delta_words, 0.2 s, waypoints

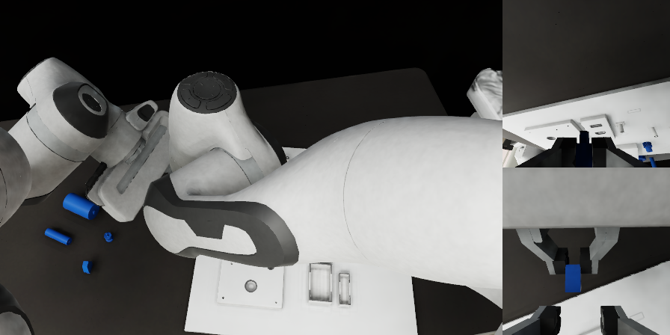R -97 659 369, -16 98 9, 42 -1 91, 29. L -139 674 382, 64 71 -29, 41 0 91, 11. Camera 765, 0 85 53, 100 0 0

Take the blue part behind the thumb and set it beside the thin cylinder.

R right 36 up 10 away 5 tipnear 1 cw 9 tipright 1 close 1 L left 64 down 4 near 21 tipright 1 close 11
